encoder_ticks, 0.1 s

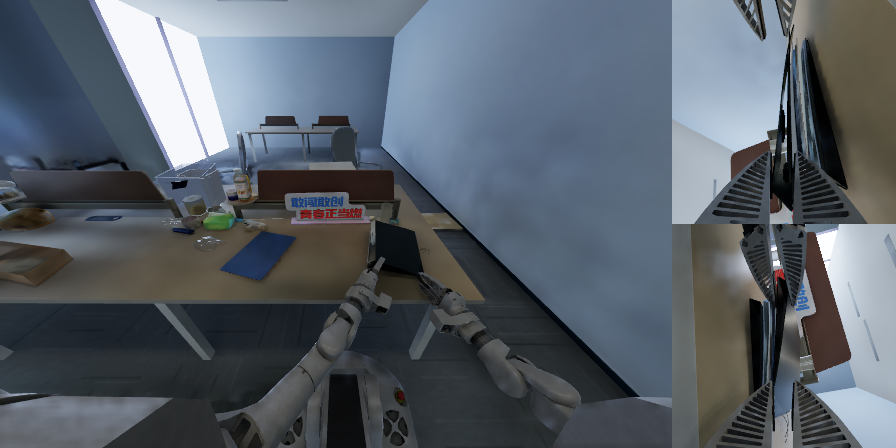R joints -96 -35 1 -84 -54 24 -24, 387 -309 58, 95 29 -7, 13 -17 98, 21. L joints 70 -1 36 -74 100 8 11, 451 -160 76, 86 -51 -6, 4 19 -98, 25. Base. Camera -113 23 636, 84 0 -55, 0 -100 0
958,1653,2058,1090,1439,2316,1777,21,2846,2039,2460,1208,3183,2136,2176,25,0,0,2048

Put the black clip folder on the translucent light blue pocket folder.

957,1653,2058,1090,1439,2316,1777,22,2860,2054,2464,1141,3189,2123,2084,42,0,0,2048
